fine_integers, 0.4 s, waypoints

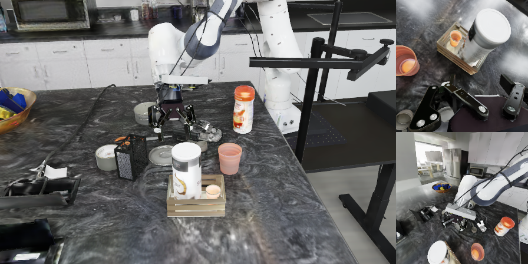R 512 466 149, -3 59 -81, 89 38 24, 89. Camera 606 1318 685, -16 -85 -51, -98 19 -1
51165,46554,14931,-14076,-23006,-7273,8853

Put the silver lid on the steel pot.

51627,41335,12605,-9023,-28000,-5684,2745
